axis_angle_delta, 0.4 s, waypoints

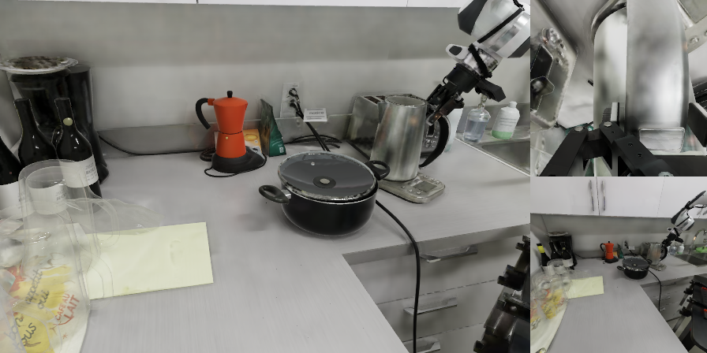R 522 -402 201, 43 31 -85, -56 83 2, 65. Camera 256 654 515, 56 -69 -46, -77 -64 2

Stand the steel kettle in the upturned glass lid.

position: 0.6 -0.4 -0.7; rotation: -0.53 -0.85 0.06 1.1; gripper: 0.4
